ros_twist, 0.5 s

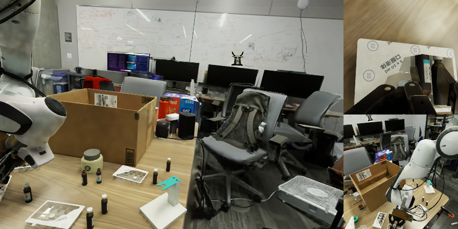R 376 321 45, -17 62 -77, 71 61 34, 22. Camera 27 -302 449, 95 17 -27, 20 -97 9

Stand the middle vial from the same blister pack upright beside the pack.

twist: {linear: {x: 0.000, y: 0.000, z: 0.000}, angular: {x: 0.00, y: 0.00, z: 0.00}}
gripper: {position: 0.023}
